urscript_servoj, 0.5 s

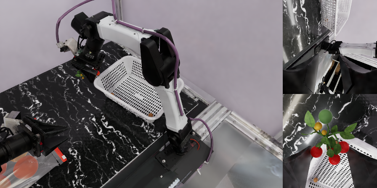R joints 9 113 108 -63 -15 -28, 426 -207 165, 32 32 -89, 65 -76 -4, 65. L joints -30 80 49 -5 41 -66, 238 13 188, 20 -88 -43, 11 -42 90, 40. Camera -126 2 698, 48 -42 -77, -66 -75 0
servoj([0.1572, 1.9733, 1.8935, -1.1040, -0.2705, -0.4881]) # right
rq_move(67) # right
servoj([-0.5274, 1.3904, 0.8547, -0.0837, 0.7216, -1.1452]) # left
rq_move(139) # left

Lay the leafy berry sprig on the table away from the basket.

servoj([0.2131, 2.1985, 2.1532, -0.9817, -0.2552, -0.5029]) # right
rq_move(140) # right
rq_move(138) # left
